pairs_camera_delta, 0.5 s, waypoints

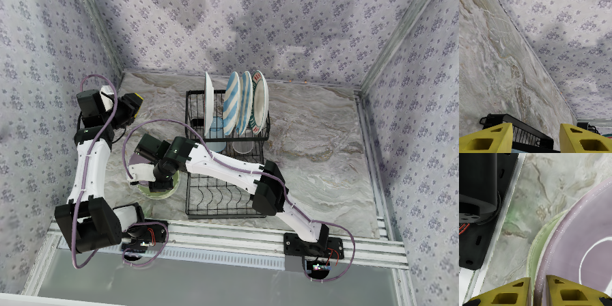R -245 104 851, -51 49 71, -22 -87 44, 7. L -303 -165 881, 38 -52 76, 51 -57 -64, 27. Camera 947, 1 -49 -87

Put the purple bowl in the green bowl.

R: position x=+0 y=+27 z=+47 rotation rx=-0.2 ry=+0.8 rz=-0.4 grip=-7 | L: position x=+0 y=+0 z=+0 rotation rx=+0.2 ry=-0.1 rz=+0.1 grip=+1
